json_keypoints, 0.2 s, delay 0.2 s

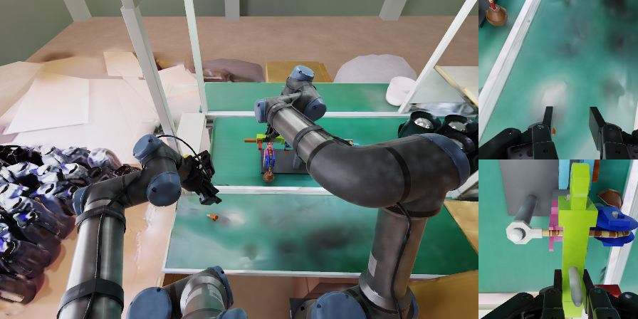R 653 -95 199, -2 32 -95, -100 -2 1, 19. L 345 97 213, 7 -51 -86, -95 -29 10, 37. Camera -85 -1 914, 65 2 -76, 3 -100 -1
{"right": {"points": [655.1, -133.3, 312.4, 672.4, -95.0, 198.3, 633.6, -95.8, 198.8]}, "left": {"points": [336.9, 158.1, 315.4, 318.3, 88.2, 215.5, 372.4, 104.9, 209.9]}}

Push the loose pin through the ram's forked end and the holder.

{"right": {"points": [655.0, -133.3, 312.5, 663.1, -95.2, 198.6, 643.1, -95.6, 198.8]}, "left": {"points": [338.5, 148.3, 305.9, 310.4, 84.2, 204.5, 360.0, 108.1, 191.4]}}
